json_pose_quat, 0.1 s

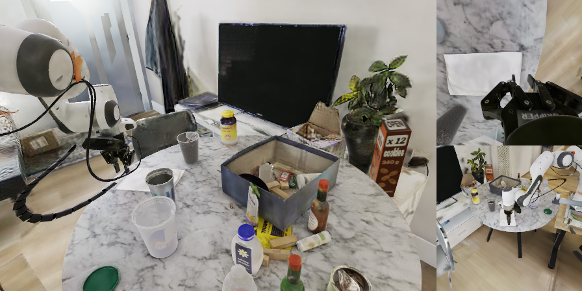R 532 454 47, -3 0 -100, -47 88 2, 40. Camera 154 -421 604, 65 59 -49, 64 -77 -8
{"arm": {"position": [0.532, 0.454, 0.047], "rotation": [0.015, 0.240, -0.971, -0.006], "gripper": 0.040}}

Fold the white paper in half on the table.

{"arm": {"position": [0.544, 0.460, 0.048], "rotation": [0.001, 0.236, -0.972, 0.000]}}
